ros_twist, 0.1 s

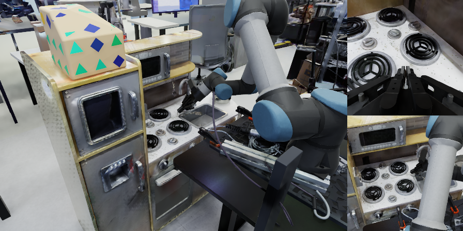R 673 -34 62, 40 58 -71, 85 -53 5, 4. Camera -151 709 703, 65 -55 -52, -64 -77 0

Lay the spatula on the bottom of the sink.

twist: {linear: {x: -0.043, y: -0.128, z: -0.107}, angular: {x: 0.01, y: 0.00, z: 0.33}}
gripper: {position: 0.000}
